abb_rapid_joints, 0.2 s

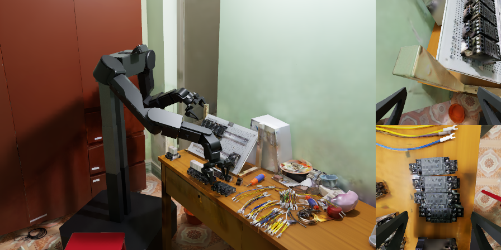R joints -54 13 59 -35 -74 -49 44, 609 -273 46, 26 -19 -95, -58 -82 0, 87. L joints -5 -19 -5 125 2 -14 -66, 373 216 205, 78 -3 -62, -35 -85 -39, 99. Camera 970 -1741 874, -31 89 -34, 94 33 0
T_ROB_R: MoveAbsJ [-54.3,13.1,58.9,-34.6,-74.1,-49.0,44.5], vmax, fine, tool0;
T_ROB_R: g_MoveTo 87.4;
T_ROB_L: MoveAbsJ [-4.9,-19.4,-5.4,124.9,1.9,-14.0,-65.6], vmax, fine, tool0;
T_ROB_L: g_MoveTo 98.7;

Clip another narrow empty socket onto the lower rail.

T_ROB_R: MoveAbsJ [-54.0,11.6,58.3,-30.6,-74.6,-47.1,43.5], vmax, fine, tool0;
T_ROB_R: g_MoveTo 87.1;
